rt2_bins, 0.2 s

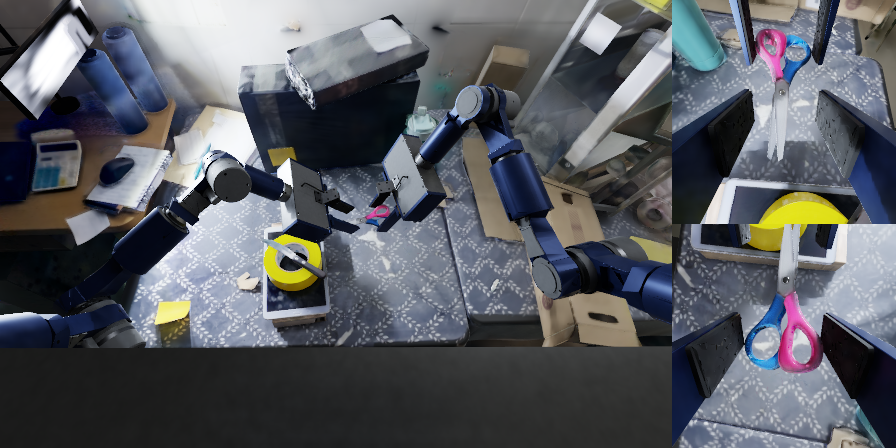R 524 -100 174, -7 37 -93, 98 19 0, 59. L 512 -29 180, 12 -72 -68, -99 -17 0, 46. Base. Head 0 57. Camera 120 2 776, 54 0 -84, 0 -100 0

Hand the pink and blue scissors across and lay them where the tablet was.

0 128 128 128 128 128 128 99 130 123 122 128 128 127 121 128 128 128 128 128
